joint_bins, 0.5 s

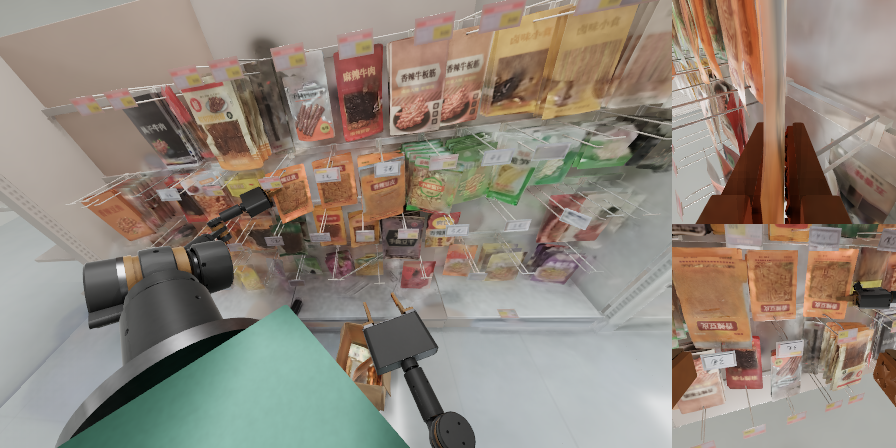R joints 111 -126 43 59 76 -9 -93, 378 271 799, 45 89 5, -89 45 -1, 72. L joints -76 -42 55 -58 19 -65 111, 451 870 908, 97 -22 9, 22 98 0, 4. Base. Head 49 43. Camera 126 40 1356, 45 64 -62, 73 -66 -16

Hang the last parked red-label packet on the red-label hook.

128 128 128 128 128 128 128 254 126 156 152 174 117 61 110 0 128 128 128 128 128
